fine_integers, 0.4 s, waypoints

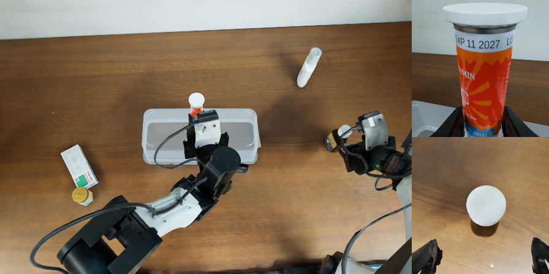R 315 -347 103, 60 19 -78, 29 -96 -1, 71. L 380 36 171, 97 19 -16, 19 -98 -3, 27. Camera 42 34 909, 36 -2 -93, -5 -100 0
31502,-34716,10293,-28342,-4176,-10063,7106,38011,3623,17113,-22757,-1888,-19385,2734

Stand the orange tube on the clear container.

31499,-34803,10354,-28294,-4252,-10031,7194,38026,3697,18889,-22554,-2146,-19697,2087
